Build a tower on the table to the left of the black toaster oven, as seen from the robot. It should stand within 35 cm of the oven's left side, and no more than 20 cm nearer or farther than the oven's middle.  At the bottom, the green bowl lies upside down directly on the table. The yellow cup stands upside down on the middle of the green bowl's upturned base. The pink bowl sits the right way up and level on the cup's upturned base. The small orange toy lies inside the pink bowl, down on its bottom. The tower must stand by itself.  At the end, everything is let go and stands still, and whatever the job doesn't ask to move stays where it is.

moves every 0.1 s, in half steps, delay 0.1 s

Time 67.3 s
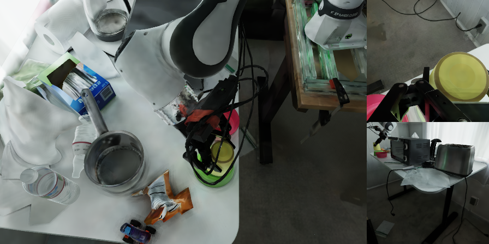C562 R522640299559571461445501417066e558548408

R494496503
R499500504
R502500504
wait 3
R504508504
R506516505
R506520508
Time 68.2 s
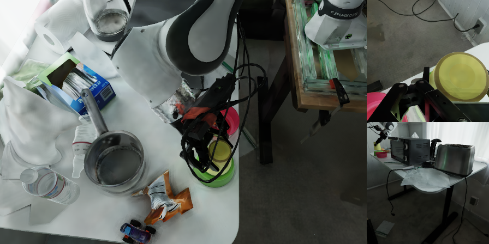C562 R521640300559571461445500417066e558548408

R507522507
R507518504
R506514503
R504510498499500501522
R503508497499500501522
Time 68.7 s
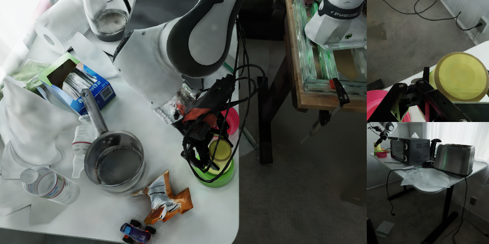C562 R522641301559571462445501416066e558548408

R503508497499502501522
R503508497499502501517
R503508497499502501508
R501506499
hold
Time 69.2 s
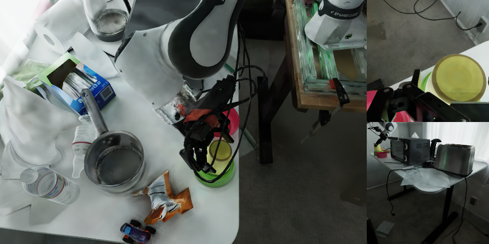C562 R522642301559571462445501416088e558548408

hold
hold
R499496501
R500496500
R503496500
